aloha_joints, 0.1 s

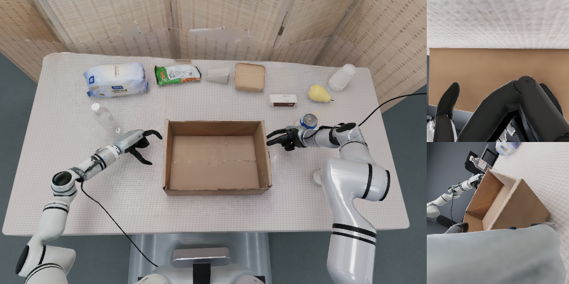R joints 75 -80 -45 -45 -124 42 172, 467 -234 103, -5 96 -27, 53 -20 -83, 95, tips -4 80 137, -10 160 141, -18 80 87, -32 84 75, -49 86 65. L joints -22 -111 -88 -48 57 -42 54, 430 185 61, -26 -90 -34, 96 -26 -6, 95, tips 25 72 138, 39 154 144, 31 82 79, 47 86 69, 60 82 57. Camera 148 4 969, 33 -4 -94, 2 -100 4
[-0.382, -1.946, -1.529, -0.843, 0.996, -0.741, 0.948, 0.92, 0.025, 0.072, 0.138, 0.039, 0.154, 0.144, 0.031, 0.082, 0.079, 0.047, 0.086, 0.069, 0.060, 0.082, 0.057, 1.310, -1.400, -0.792, -0.783, -2.159, 0.740, 2.997, 0.94, -0.004, 0.080, 0.137, -0.010, 0.160, 0.141, -0.018, 0.080, 0.087, -0.032, 0.084, 0.075, -0.049, 0.086, 0.065]

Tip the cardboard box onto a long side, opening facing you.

[-0.378, -1.951, -1.514, -0.869, 1.004, -0.715, 0.931, 0.98, 0.025, 0.072, 0.138, 0.040, 0.154, 0.144, 0.031, 0.082, 0.079, 0.047, 0.086, 0.069, 0.060, 0.082, 0.057, 1.328, -1.398, -0.787, -0.811, -2.155, 0.722, 2.991, 1.00, -0.004, 0.081, 0.137, -0.010, 0.160, 0.141, -0.018, 0.080, 0.087, -0.032, 0.084, 0.075, -0.049, 0.086, 0.065]
